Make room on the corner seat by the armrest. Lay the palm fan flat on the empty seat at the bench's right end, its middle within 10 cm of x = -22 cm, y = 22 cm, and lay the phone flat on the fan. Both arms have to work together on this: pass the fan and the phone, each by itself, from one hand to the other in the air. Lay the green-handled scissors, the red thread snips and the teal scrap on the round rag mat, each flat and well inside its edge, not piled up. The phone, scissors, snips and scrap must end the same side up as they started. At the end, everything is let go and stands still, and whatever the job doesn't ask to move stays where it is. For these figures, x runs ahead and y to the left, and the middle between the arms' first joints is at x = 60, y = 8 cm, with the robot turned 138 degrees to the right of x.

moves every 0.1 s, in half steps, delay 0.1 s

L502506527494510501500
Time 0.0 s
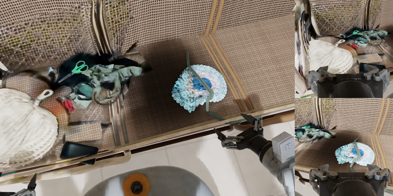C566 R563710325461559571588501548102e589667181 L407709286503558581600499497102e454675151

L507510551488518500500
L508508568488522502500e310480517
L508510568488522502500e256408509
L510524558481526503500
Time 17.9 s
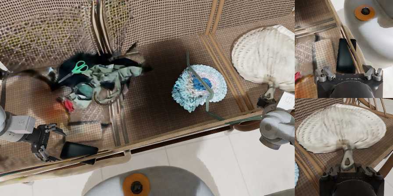C566 R615740358529572563591500458036e637622265 L429735308544590495489499401084e368631234

R510522497
R508514499
R506512499
R504512499
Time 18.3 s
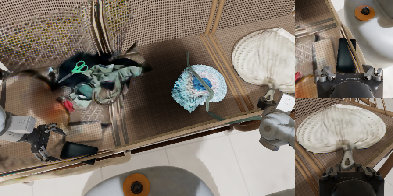C566 R617743358529572563590500457036e637624265 L429735308544590494489499401084e368631234

R503514496
R502514498
R502514498e499520492
R502508498e501514492
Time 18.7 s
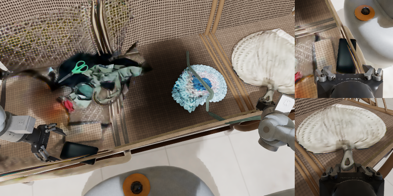C566 R617746359529572563591500458036e637626265 L429735308544590494489499401084e368631234

R505504497
R506500499
R504500499
hold
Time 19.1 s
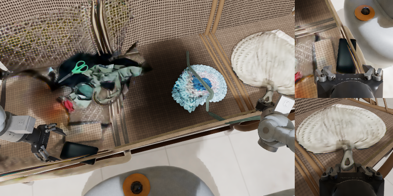C566 R617747358529572563591500458036e637628264 L429735308544590495489499401084e368631235

hold
R502500500500502500520 L508522499500506500500
R502500500500502500520 L516542498500512500500
R492478485500500500518 L521554495498512500500
R483460465500500500506 L515552494498510500500
R484470471 L507532495
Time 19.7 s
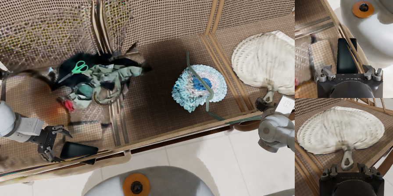C566 R617744357530571563590500456053e637625264 L433743308543590492481500402084e369634239

R473480474496492501500 L503518496
R471478476498488502500 L502512500
R471476478498488500500 L505514497
R481490479498492500500 L503510496
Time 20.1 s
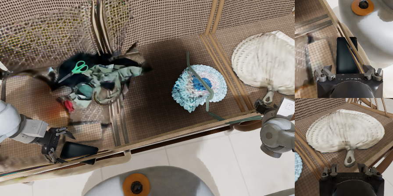C566 R612738353527572564592500461054e637617265 L434747308543590491480500402084e370635241

R479494489498490500500 L500506498500500500460
R479496493498488500500 L498502500500500500460e499508494
R479496495498488502500 L498502498500500500460
R483498493498490502500 L498502498500498500460
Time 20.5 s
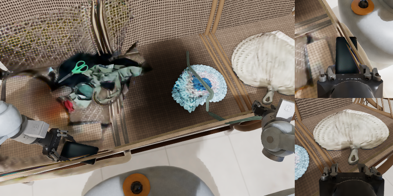C566 R608736351522572566595500468054e637613266 L434747308543590491480500402065e370636241

R487500494498492500500 L498502498500498500460
R487500494498492500500 L498502498500500500460
R487500494498492500500
R489500494498492500500
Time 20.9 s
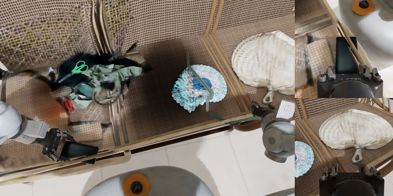C566 R606735351518573566596500474054e637611266 L434747308544590491480500402065e370637241

R489500494498494500500
R495500495
R497502495
R499502496
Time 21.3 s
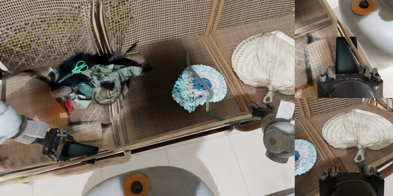C566 R604735351516573567597500477054e637610266 L434747308544590491480500402065e370637241

R499502496
R499502496
R499502496
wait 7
R476494501498482500500 L504472501
R449488501498466502500 L508444503
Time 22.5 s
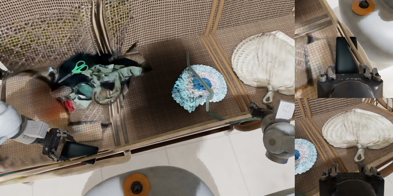C566 R603735351514573567598500479054e637609266 L434747308543590491480500402065e370637241

R441484500498462502534 L531436521502498500490
R442486498496462499534 L551446536502496498490
R441484500496460499525 L568464536502496498490
R441482504498460500508 L567476540502496498490
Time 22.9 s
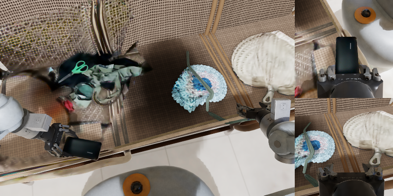C566 R591733350496575566600500507083e636603267 L440739311543590492483499401065e370635242

R443480504498462500500 L571480539502496498490e517524537
R441482504498462500500 L571482541502494498490e519528537
R440480508498462498500 L571482539501494496490
R442480508498462498500 L571482539501494496490
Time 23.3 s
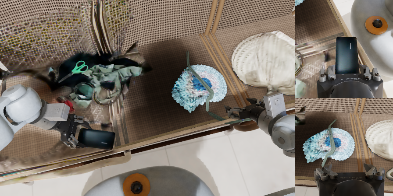C566 R578730349478577560594500535087e635599267 L452736318543590494488499401065e374639250

R442478510500460500500 L567484542502492498490
R444478510500462500500 L567484540502494498490
R444480510500462498500 L569482538500494498490
R438478509500462498500 L567482540500494498490
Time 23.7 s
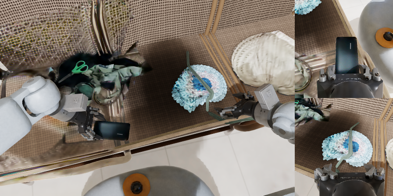C566 R566727349462578549579500561087e635600267 L465734325543590496493499400065e379642259

R440478510500462500500e506530503 L567482542502494498490
R438478509500462500500 L567482542502492498490e534522541
R442480510500462498500 L569480542502492498490e538520542
R438478511500462500500 L569482540500494498490
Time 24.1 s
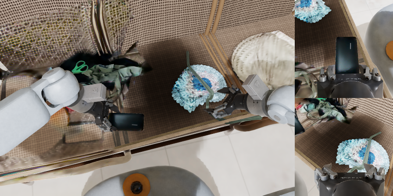C566 R554724348452580535558500581087e636609267 L478732332543590498498499400065e385645268

R437474515500464502500 L567482540500494498490
R435472519502466502500 L565482542502492498490
R430466522504466503500 L565482542502492498490
R430466520504464503500 L567482538500494498490
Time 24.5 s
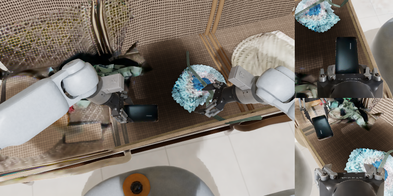C566 R542722347446582519533500594087e636634264 L490731339543590501503499400065e393648276

R455476516504478503500 L543486524
R464480515502482502500 L535486523502496498490
R465488505500478500500 L534486527e524482528
R460484508500478502500 L545484523500496498490e530478533
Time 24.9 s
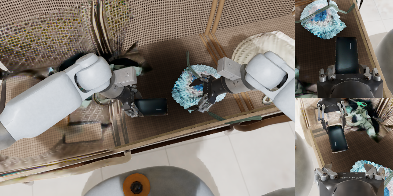C566 R534718348444582509515500599087e631646270 L499729344543590502507499400065e399649281

R473486508500486500500 L525488520
R477488509502488500500e488504527 L510492512
R477490503502488500500e488502525 L505494505
R481492503500488500500 L504492503e499476508
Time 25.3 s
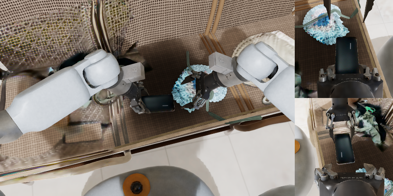C566 R528717348443582502504500600087e628650276 L503729346543590503508499400065e403646285

R483494504500490500500 L506492503e499468510
R485494504500492500500 L501492506
R486494502500492500500 L504494503
R487494504500492500500 L504496501
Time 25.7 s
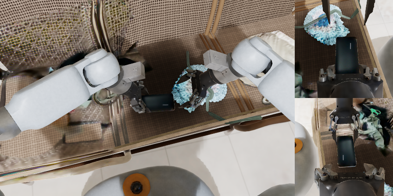C566 R525716348444583498497500600087e625652280 L503728347543590503508500400065e403643286

R488494502500492500500 Le499468510
R490494503 Le498462512
R493496503e501490508 L493500503
Re503488505
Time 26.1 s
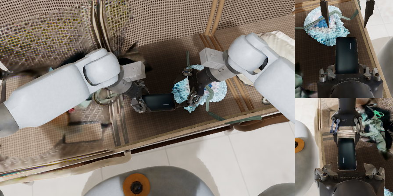C566 R523715348444583496493500600087e624652282 L504727347544590503508500400065e403640287

hold
hold
hold
hold
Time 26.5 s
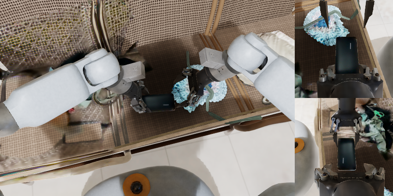C566 R523715348444583496493500600087e624651283 L504728347544590503508500400065e403639288

hold
hold
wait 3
R486520498
R476538497
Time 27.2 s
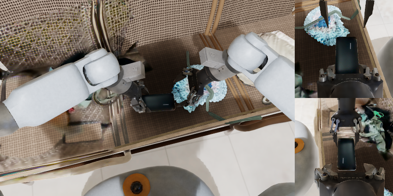C566 R523715349444583496493499600087e624652283 L504728347544590503508500400065e403638288

R477538491
R481532491
R482528495
R483526493
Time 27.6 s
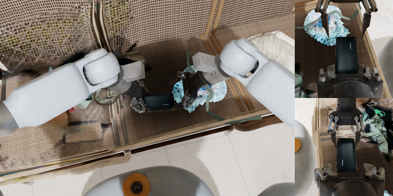C566 R519721349444583496493499600087e621655284 L504728347544590503508500400065e403638288

R489522494
R490518497
R493514495
R493514495
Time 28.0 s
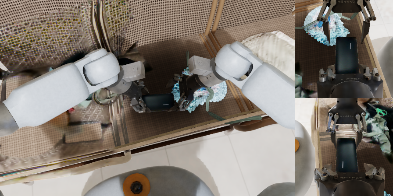C566 R517725348444583496493500600087e620657284 L504728347544590503508500400065e403638288

R492514497
R492514497
R492514497e499498504
R494512497e501494504
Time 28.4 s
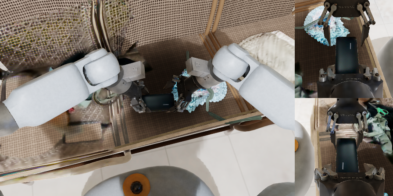C566 R515727348444583496493500600087e619658285 L504728347544590503508500400065e403638288

R499506496500498500460
R502502500502498500460
R502502500500500500460
R500502498500500500460
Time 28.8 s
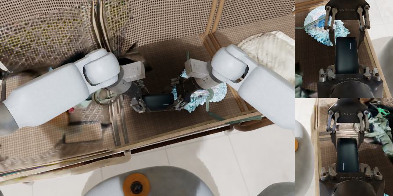C566 R515727348444582496492499600065e619657285 L504728347544590503508500400065e403638288

R500502498500500500460
R500502498500500500460
hold
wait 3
L500500500500500500521
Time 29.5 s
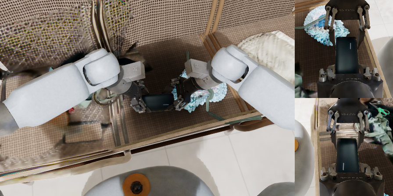C566 R515727348443582496492499600065e619657285 L504728347544590503508500400065e403638288

L500500500500500500521
L500500500500500500519
R498496502 L500502500500500500507
R498496502
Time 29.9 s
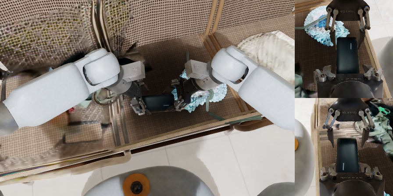C566 R515728347444583496492499600065e619657285 L504727347544590503508500400085e403638288

R498496502
R498496502
R500498502
L486476498
L474450498
R527500512500514500490 L453448503503492496500
R553500522500530500490 L445462506503486492500
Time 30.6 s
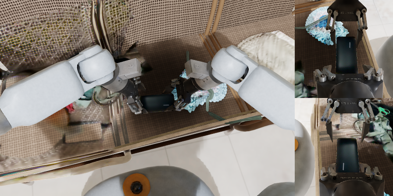C566 R515728348443582497494499600065e620657284 L500722347544590504509500400085e399636285

R573506525500536500490 L433494502501480492500e444484452
R570508518500534500490 L437510503501478490500e449490450
R572508518498534500490 L429520502501478490516
R572506520498534500490 L429522502502476488516
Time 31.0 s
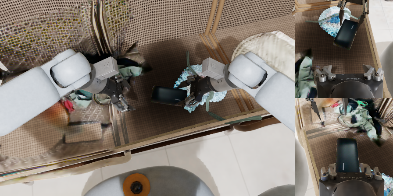C566 R528728354443582511518499598065e627652276 L487720348549586512523500403087e389634276

R574508523500534498490 L433522504504476488512
R572508520500534498490e529450470 L435520503504476488500e460506442
R570508518500534500490e526446475 L435518503504476488500e464502442
R572508518500534498490 L431520502503476490500
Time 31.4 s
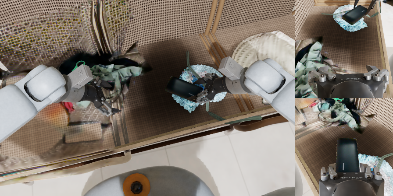C566 R541728359447581525542500591065e632644270 L473724350554581523539500408101e380637263

R572510516498534498490 L433522502505476491500
R570508518498532498490 L435520505505476491500
R570508518500532498490 L433520502506476489500
R570506520500534500490 L433520504508476489500
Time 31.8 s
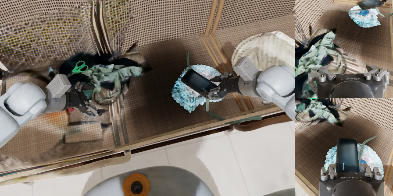C566 R555729364455581537563500577065e636635266 L460728351554576536555500416101e374639252

R572506518500534498490 L431522504505474491500
R572506520500534498490 L433520504505474491500
R570506520500532498490 L428520506507476491500
R570506520500532498490 L426524506507476493500
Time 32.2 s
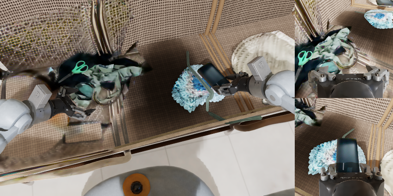C566 R568729369465581548581500559065e637628264 L446731353552570549568500427101e371641241

R574506523500534498490 L426524506507474493500
R574506523500534498490 L428522506509474493500e496518457
R573504525500534498490 L453516501505486497500e498516471
R573504525502534498490 L484508498
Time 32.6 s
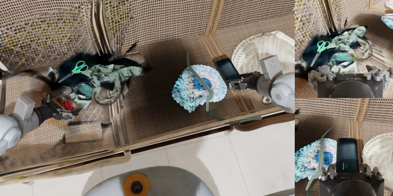C566 R582730374478581555593501537065e637624264 L433735354547564561579500439101e370643234

R571502526502534498490 L499496504
R572504522500534498490
R569502526502534500490
R571500528502534500490
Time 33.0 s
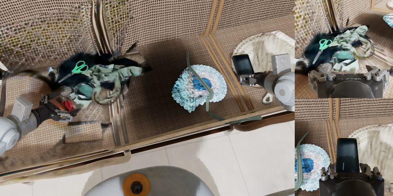C566 R596731378492581559599500513065e637625264 L432735354546564561580500440101e370643232

R571498528502534498490
R571498528502534498490
R567498528502536500490
R568498530502536500490
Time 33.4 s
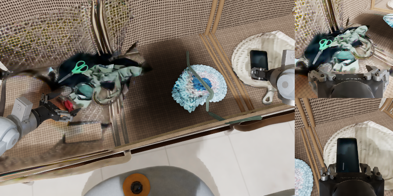C566 R610731383507580559599500488065e637631264 L432735354546564561580500440101e370644232

R564504529502532500490
R561508527502528500490
R540508518502518500490
R523516511502508498490
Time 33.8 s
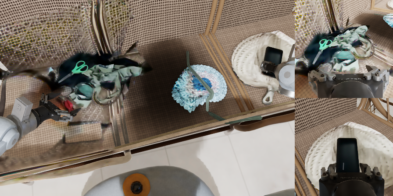C566 R622733388519580557595500468065e634641264 L432735354546564561580500440101e370644232

R515526506
R512532502
R510526501498502500490
R510520501
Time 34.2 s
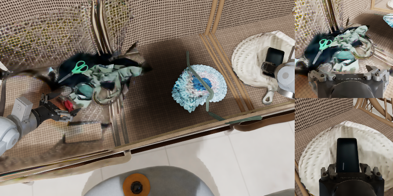C566 R624737389521579557594500466065e633646265 L432735354546564561580500440101e370644232

R508512501e499498506
R504512499e501494506
R504510501
R504512501
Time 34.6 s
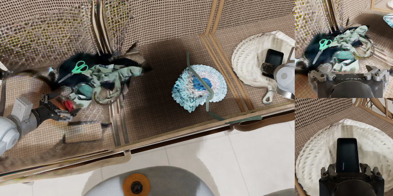C566 R625740389521580557594500465065e632647266 L432735354546564561580500440101e370644232

R504514499
R502514498
R504508499
R502506498
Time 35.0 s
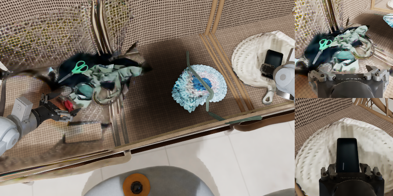C566 R625742390521580557594500465065e632648266 L432735354546564561580500440101e370644232

R503504496
R503504496
R503504496
R503504496
R503504496
R503504496
R502504498
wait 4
R498500498500500500518 L512520518
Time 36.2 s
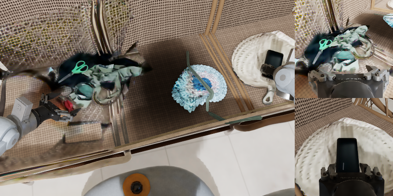C566 R626742390521579557594500465065e632648266 L432735354546564561580500440101e370644233

R498500498500500500518 L523540534
R497480495500500500516 L531552541500502500500
R495454493502500500505 L522556542500504502500
R495438493 L516544533
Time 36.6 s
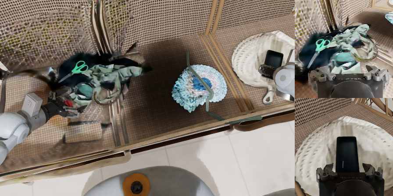C566 R625741388521580556594500465081e633646266 L437742361547564561579500439101e373649240

R495438491 L511532522
R492446487500500500520 L503518508
R492454485500500500520 L500508502e505512497
R490464486502498498515 Le501508494
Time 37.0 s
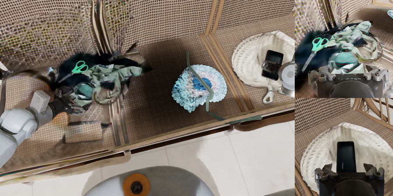C566 R625731385521580556593500465091e636636265 L439748365547564560578500438101e377653245

R495480493502498498505
R493484493 L498500500500498498460
R493482493 L498500500500498498460
R495478495 L498502500500500500460
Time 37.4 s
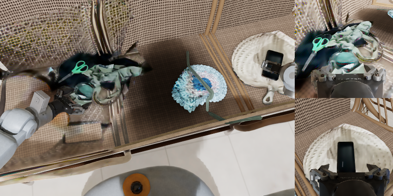C566 R624727383521580557594500465101e637629264 L439748365548564561579500438090e377654245

R495484495 L498502500500500500460
R495486495 L498500500500500500460
R493486495 L498500500500500500460
R495486495
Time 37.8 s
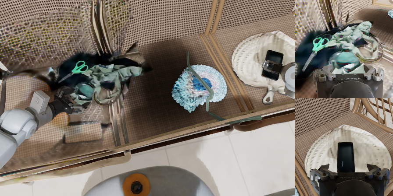C566 R623724382522579557594500465101e637624264 L439748365548564561579500438086e377654245

R493488495
R494494497
R496496499
hold
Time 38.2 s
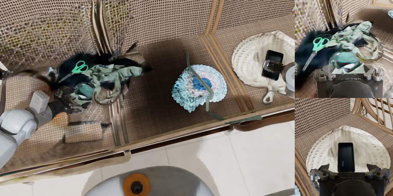C566 R623723381522579557594500465101e638620265 L439748365548564561579500438086e376653245

hold
R496498501
R496498501
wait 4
L500472500
L500444500
L514424504502498500490
L527422506502498498490
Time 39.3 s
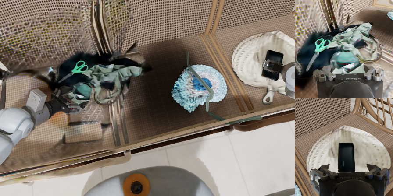C566 R623723381521579557594500465101e638620265 L437742364546565560579500439086e375651243

L555448500500494498490
L566468501502488500490e508524497
L586486494500488498490e516540502
L590494493501488496490
